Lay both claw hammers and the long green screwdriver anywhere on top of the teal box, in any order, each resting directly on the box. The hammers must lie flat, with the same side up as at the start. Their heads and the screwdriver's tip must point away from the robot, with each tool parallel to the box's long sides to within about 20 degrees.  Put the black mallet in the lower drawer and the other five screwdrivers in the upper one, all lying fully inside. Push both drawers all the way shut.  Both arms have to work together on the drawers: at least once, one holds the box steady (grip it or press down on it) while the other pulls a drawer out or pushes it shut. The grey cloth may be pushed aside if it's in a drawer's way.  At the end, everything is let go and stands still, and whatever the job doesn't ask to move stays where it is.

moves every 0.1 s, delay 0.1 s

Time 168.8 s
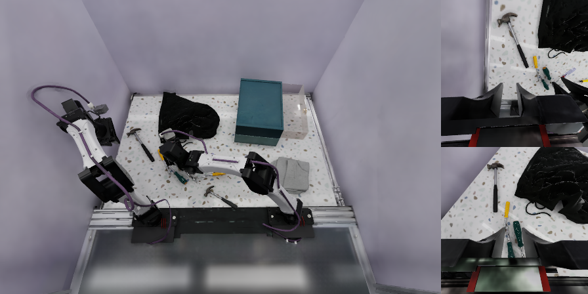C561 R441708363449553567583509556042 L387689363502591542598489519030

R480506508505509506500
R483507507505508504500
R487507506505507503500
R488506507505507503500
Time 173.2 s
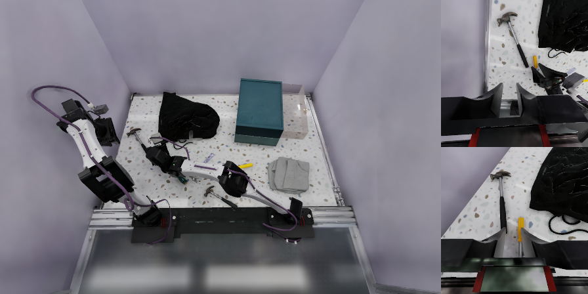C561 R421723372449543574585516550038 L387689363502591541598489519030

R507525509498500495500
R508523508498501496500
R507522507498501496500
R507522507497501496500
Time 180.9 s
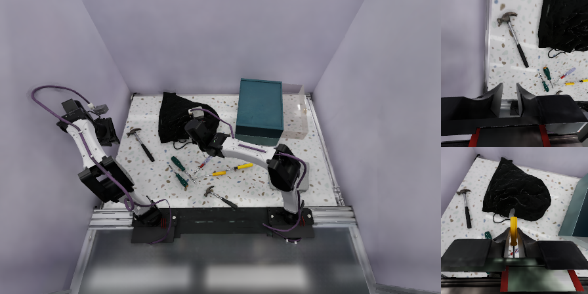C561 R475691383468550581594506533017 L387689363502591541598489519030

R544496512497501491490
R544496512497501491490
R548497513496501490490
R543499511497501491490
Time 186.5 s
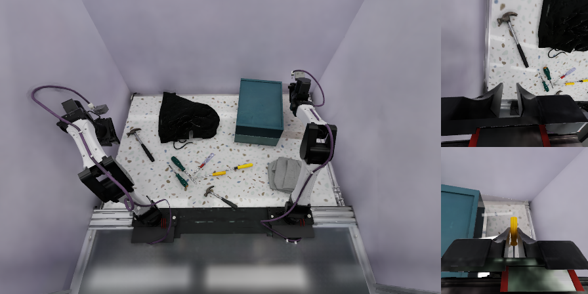C561 R606697446527542587595471485017 L387689363502591541598489519030

R506533500496498499490
R506531500497498499490
R506531500497498499490
R506531499496498499490
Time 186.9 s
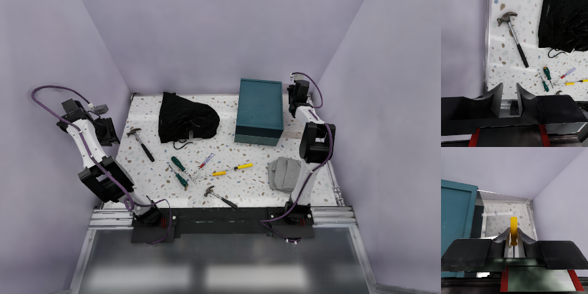C561 R606700446527542587595471485017 L387689363502591541598489519030

R506529498496498499490
R506526498496498499490
R506523497496498499490
R506522498496498499490
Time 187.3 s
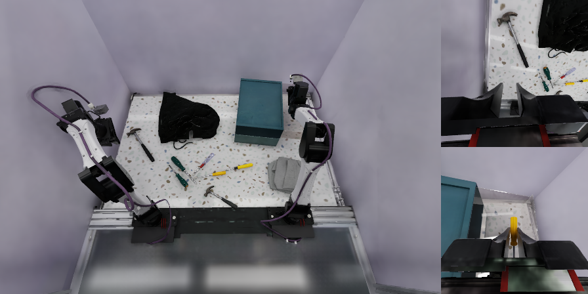C561 R606701446527541587595471484017 L387689363502591541598489519030

R506523497496498499490
R506523497495498499490
R505522497495499500490
R504515498497499500490
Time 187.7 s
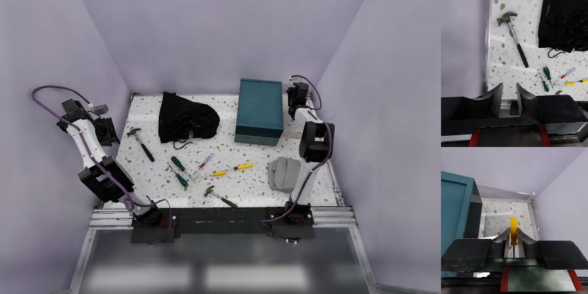C561 R607705446526543586594470486017 L387689363502591541598489519030

R501507498
hold
hold
hold
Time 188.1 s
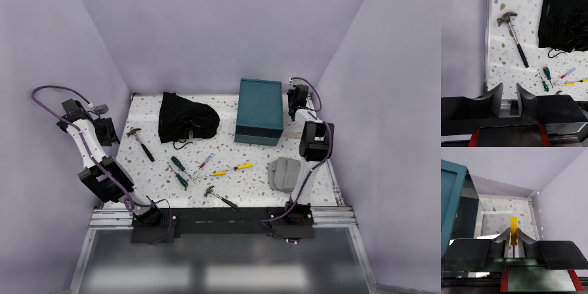C561 R608707446526544586594470487017 L387689363502591541598489519030

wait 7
R499500499499500500514
R499500499499500500511
R499500499499500500510
hold
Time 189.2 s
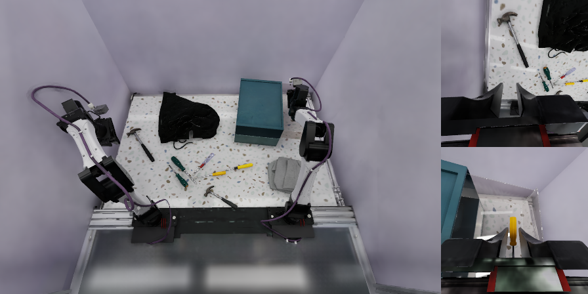C561 R608707446526543586594470487027 L387689363502591541598489519030

hold
hold
R499481496
R499461493
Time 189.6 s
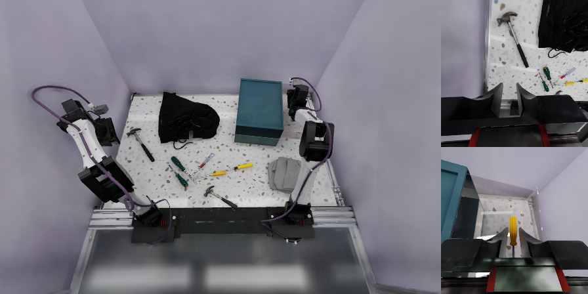C561 R608707446526544586594470487027 L387689363502591541598489519030

R498442490
R499422493
R500426500507500499500
R491428493506499499500
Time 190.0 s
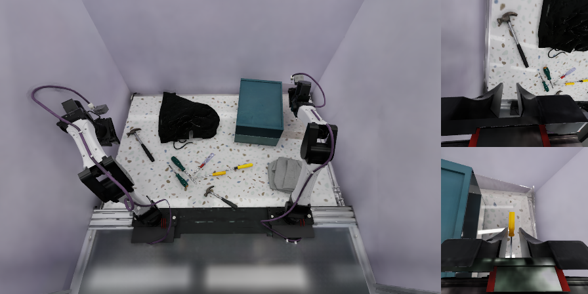C561 R607696442525549583595470489027 L387689363502591541598489519030

R481438482503498499500
R471455474499498499500
R466459473499497499500
R460467473500497499500
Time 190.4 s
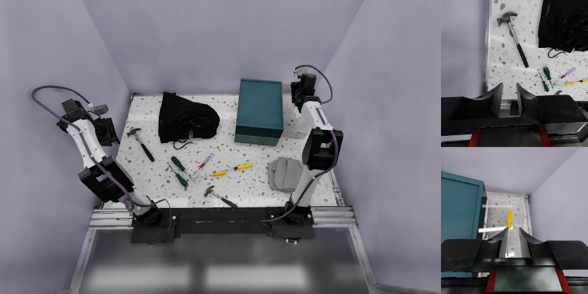C561 R602685435523552582595470493027 L387689363502591541598489519030

R473481480
R477490478498500499500
R478491477498501499500
R472489472497500499500
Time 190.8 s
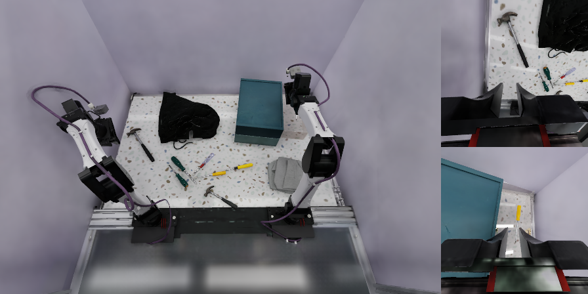C561 R593683427519557580595469499027 L387689363502591541598489519030

R475483480
R475480481502500500505
R476483479501501500505
R472488473498501499500
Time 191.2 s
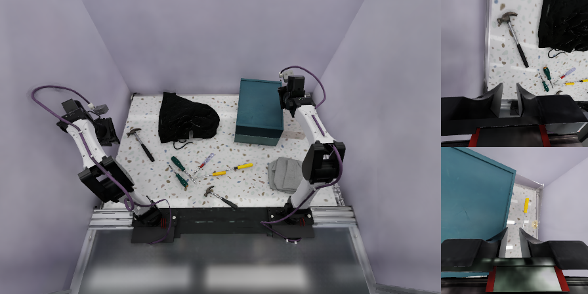C561 R584682420516560578595470504029 L387689363502591541598489519030

R476488481
R476488481500500499500
R477490479500501500500
R472492474498500500500
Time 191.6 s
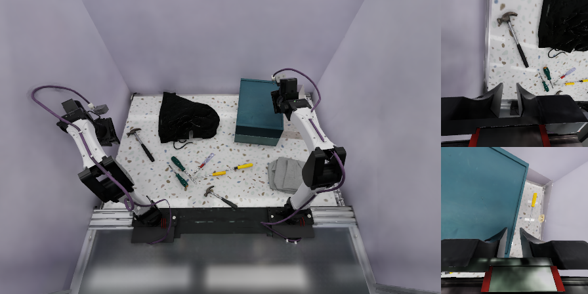C561 R575681412513564575595470509031 L387689363502591541598489519030

R476490481
R475491482500500500500
R475494481500501500500
R470496477499501499500
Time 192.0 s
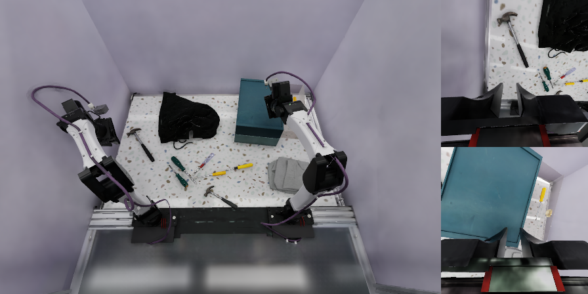C561 R566681404510569572594471515031 L387689363502591541598489519030

R474495483
R475495484500501500500
R476497484500502500500
R470498480499501500500
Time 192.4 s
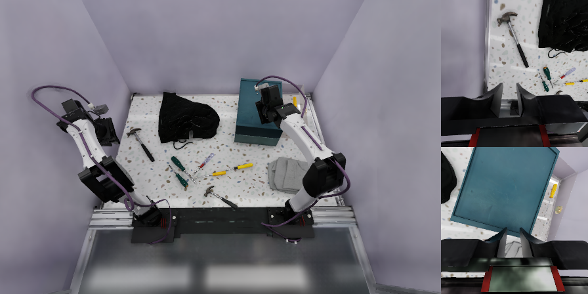C561 R557683397508573568594471520031 L387689363502591541598489519030

R475496485
R474496486500501501505
R475497486500501501505
R468499483500500501500
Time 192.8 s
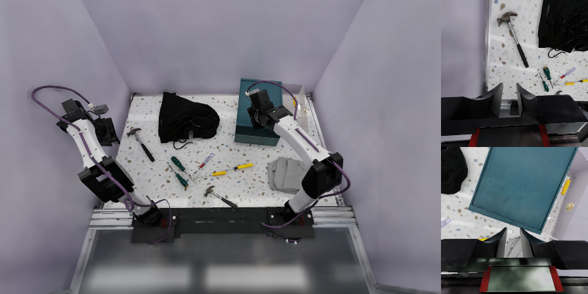C561 R548685390505577564593473525035 L387689363502591541598489519030

R472497489
R471499491501501501500
R471501492501502501500
R464505489500501500500
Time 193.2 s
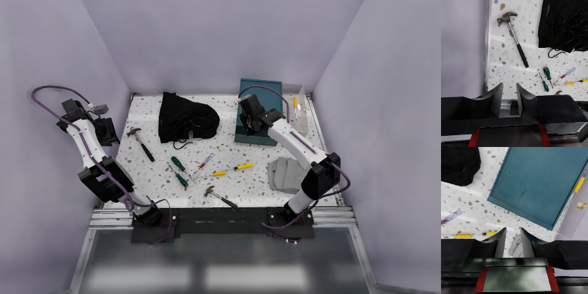C561 R539687383502579561592475530036 L387689363502591541598489519030

R468503495
R467504496501500501500
R468504496501501501500
R461505493500500502500
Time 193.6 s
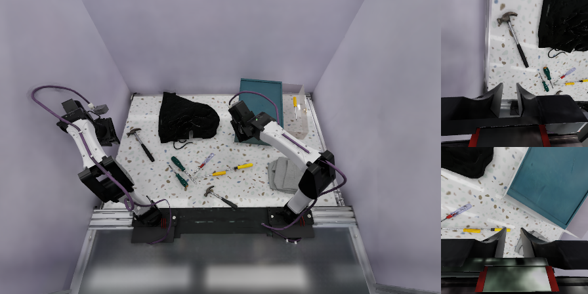C561 R530691377499582557591476535036 L387689363502591541598489519030

R466503496
R465504495501500502500
R465505494500500502500
R457506491500498502500
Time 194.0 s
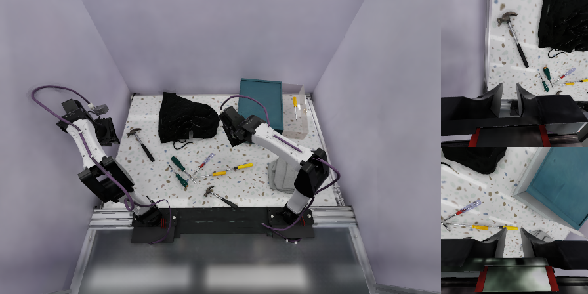C561 R521694372497584554590478539036 L387689363502591541598489519030

R463505494
R464507493500499502505
R463507493499499503505
R455508490499498504500
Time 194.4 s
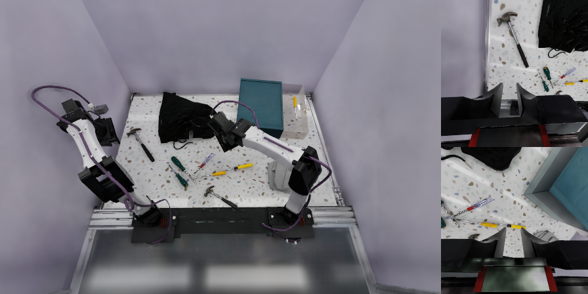C561 R512697368495586551588480543040 L387689363502591541598489519030

R461506491500498503500
R461508489499498503500
R460508489498498503500
R453509488498497504500
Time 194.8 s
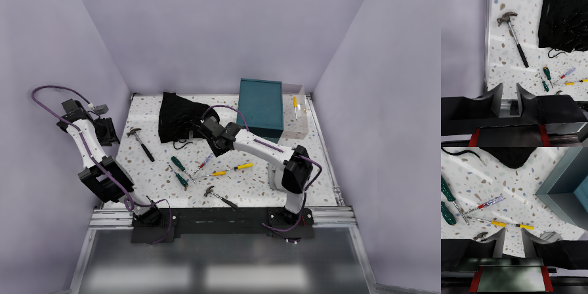C561 R503699363492587548586482547040 L387689363502591541598489519030

R461508490499498504500
R461510487498498504500
R461510487498498504500
R453510486498497504500
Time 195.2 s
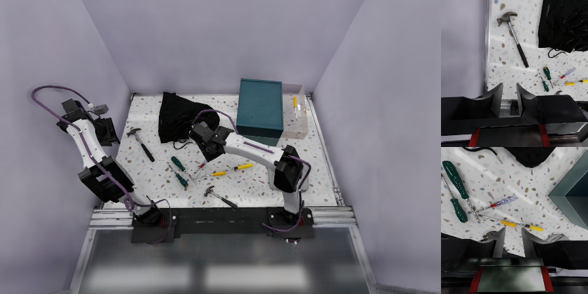C561 R494702358489589544585485551040 L387689363502591541598489519030

R460510488499497504500
R460511486498497503505
R460511486498497504505
R452511485498496505500
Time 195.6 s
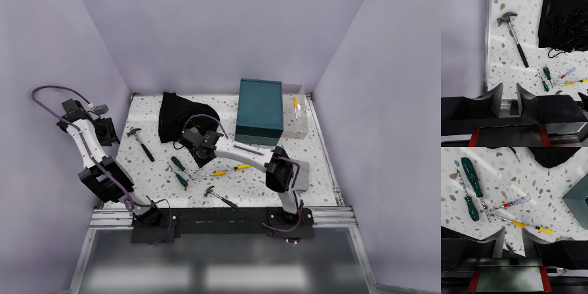C561 R483706353486591540583489555044 L387689363502591541598489519030

R461510487498497504500
R461512484498497503500
R460511485498497503500
R456512484498497504500
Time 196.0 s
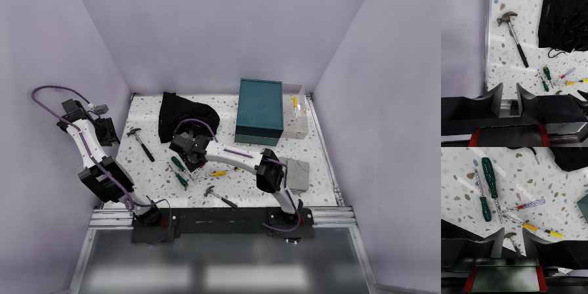C561 R473709348482592536580493559044 L387689363502591541598489519030

R462512485498497504500
R468512485498497503500
R472509488498498502500
R472507491499498503500
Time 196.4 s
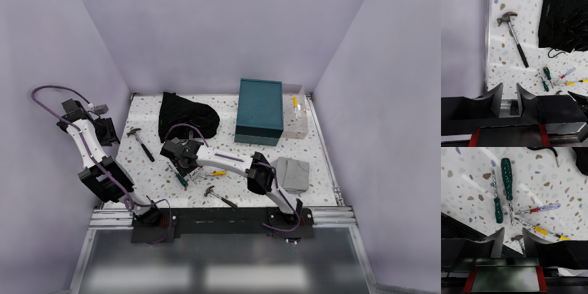C561 R465712343479592532578496563044 L387689363502591541598489519030

R474507491500498503500
R479509490
R481508492500499502500
R481507494
